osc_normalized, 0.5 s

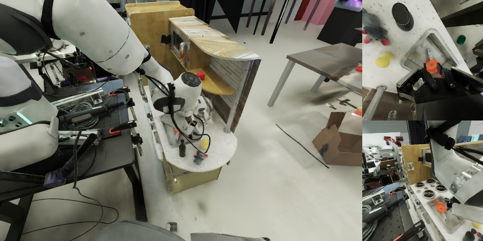R 581 -69 59, -2 28 -96, -73 65 20, 40. Camera 431 -603 662, 19 68 -71, 96 -27 0

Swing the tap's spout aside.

[0.188, -0.093, 0.111, 0.312, -0.063, -0.305, 0.08]
